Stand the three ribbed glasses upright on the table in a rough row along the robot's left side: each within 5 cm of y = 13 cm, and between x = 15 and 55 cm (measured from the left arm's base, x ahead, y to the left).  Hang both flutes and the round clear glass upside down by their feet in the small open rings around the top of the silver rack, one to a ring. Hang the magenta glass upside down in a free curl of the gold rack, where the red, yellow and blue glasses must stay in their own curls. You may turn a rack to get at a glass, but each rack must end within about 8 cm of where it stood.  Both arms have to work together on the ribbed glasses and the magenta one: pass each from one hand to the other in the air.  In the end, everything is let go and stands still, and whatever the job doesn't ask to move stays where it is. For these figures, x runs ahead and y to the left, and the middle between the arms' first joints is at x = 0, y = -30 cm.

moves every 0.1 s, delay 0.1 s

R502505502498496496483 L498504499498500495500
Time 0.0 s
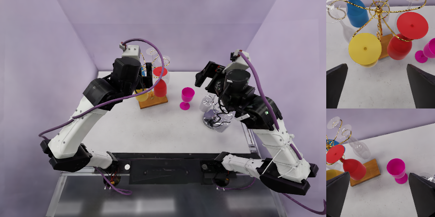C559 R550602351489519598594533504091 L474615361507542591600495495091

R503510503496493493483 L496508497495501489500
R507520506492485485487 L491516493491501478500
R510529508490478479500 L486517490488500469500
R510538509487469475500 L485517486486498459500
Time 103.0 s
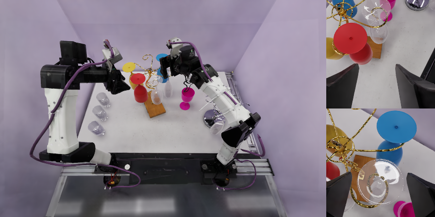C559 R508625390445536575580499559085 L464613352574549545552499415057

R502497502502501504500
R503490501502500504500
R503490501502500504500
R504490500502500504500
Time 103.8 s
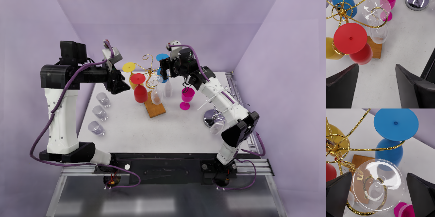C559 R508628392445535576581500559085 L464613352574549545552499415057

R501490496
R501492497
R500496499
hold
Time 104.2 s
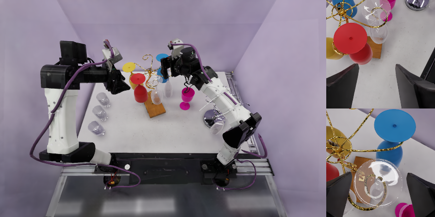C559 R509625390444533576581502559085 L464613352574549545552499415057

R499503502
R499503501
R499503501
R499503501
R499503501
R499503501
R499503501
R499503501
R499503501500500499473
R499503501500500499473
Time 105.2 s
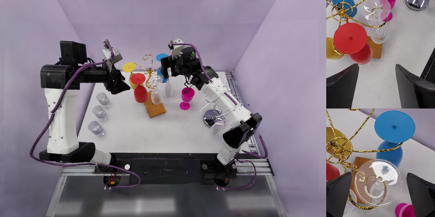C559 R509624390444533576581502559078 L464613352574549545552499415057

R499503501500500499480
R500503501500500499489
R500503502500500499489
R500503502500500499489
R500503501
R500503501
R500496501
R501489500
R500485499
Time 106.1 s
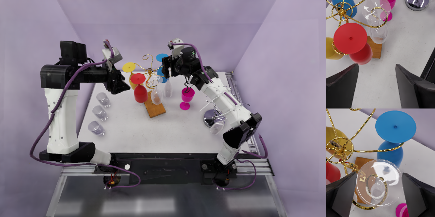C559 R509624390444533576581502559070 L464613352574549545552499415057

R500481497
R501481492
R503483488
R506489486
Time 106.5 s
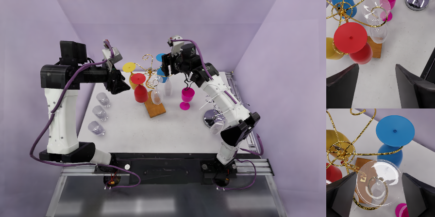C559 R508621391444533576581502559070 L464613352574549545552499415057

R509490484
R509489482
R509488479
R508483478503501502490
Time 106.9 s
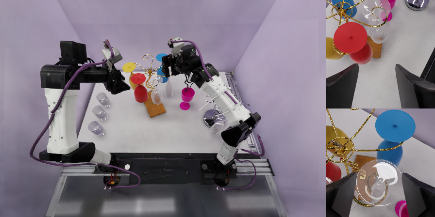C559 R509624389444536575581502559070 L464613352574549545552499415057

R506482478503500502490
R504482481503500502490
R502481486504500502490
R502484489503501502490
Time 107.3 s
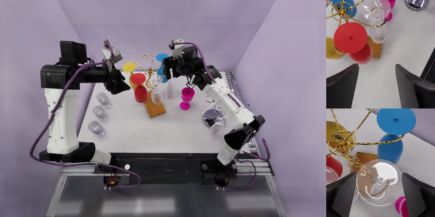C559 R510623386444536575581502559071 L464613352574549545552499415057

R503485490503501502490
R503485490503500502490
R503485490503500502490
R502484490503500502490
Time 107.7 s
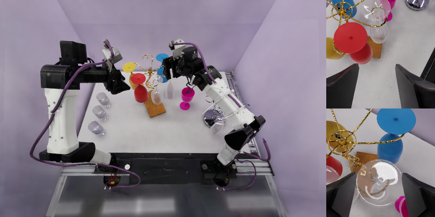C559 R511623386445536575581501559071 L464613352574549545552499415057

R501487493502500502490
R500494497
hold
R501502502
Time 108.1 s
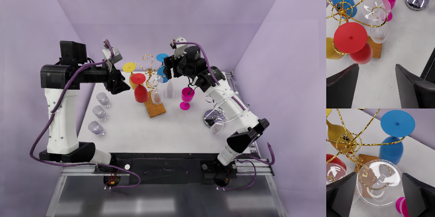C559 R511618383444532576581501559071 L464613352574549545552499415057

R501502502
R501502502
R501502502
R500502502
R500502501
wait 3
R497501498500500499490
R496500496501499498490
R494501495
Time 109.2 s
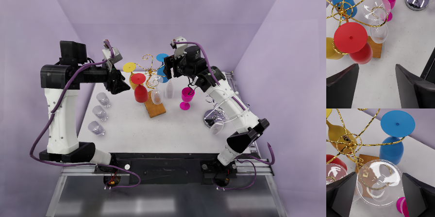C559 R511618383444532576581502559071 L464613352574549545552499415057

R493501495502500497490
R490501494502499497490
R489500495503499497490
R490500498503499497490
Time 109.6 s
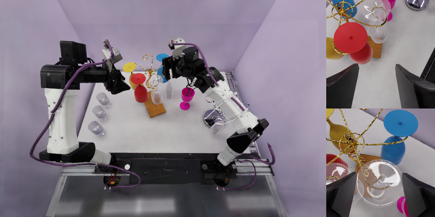C559 R509618382444533576581501559071 L464613352574549545552499415057

R490500500504499497490
R487500502504498498490
R486500504505498498490
R485500507505498498490
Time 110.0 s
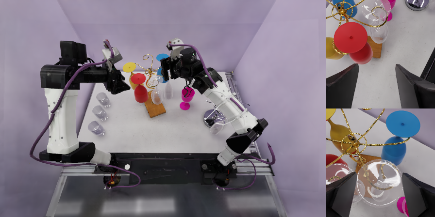C559 R507619381445533577581499558071 L464613352574549545552499415057

R485498509506498499490
R486496513506499500490
R487494514507499500490
R489493512506499500490
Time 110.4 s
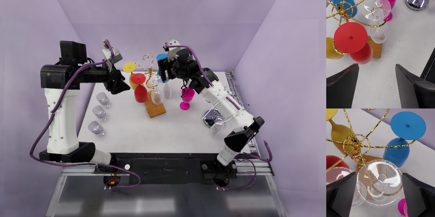C559 R505620382445533577581498559071 L464613352574549545552499415057

R491494508506499500490
R493494505505499500490
R494494504505499500490
R494495503505499500490
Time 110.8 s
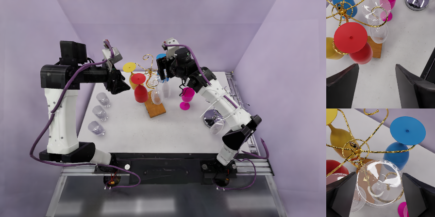C559 R504620384445532577581497559071 L464613352574549545552499415057

R495495503505499500490
R495496503504499500490
R497500502
R499503502
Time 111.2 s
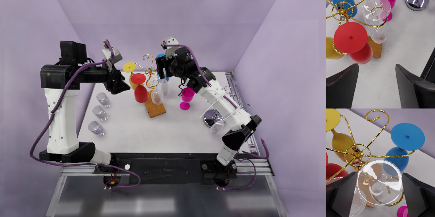C559 R502617384444528578581496559071 L464613352574549545552499415057

R500505501
R500507500
R500507500
R500507500
